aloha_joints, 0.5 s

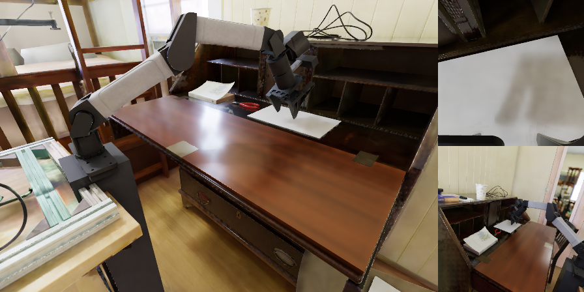R joints -23 153 145 -48 -5 -8, 562 -227 41, 55 -13 -83, -23 -97 0, 74. Camera -76 -588 303, 59 65 -49, 73 -68 -2
[-0.401, 2.665, 2.527, -0.839, -0.095, -0.140, 1.00]

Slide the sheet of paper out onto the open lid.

[-0.400, 2.651, 2.469, -0.790, -0.098, -0.142, 1.00]
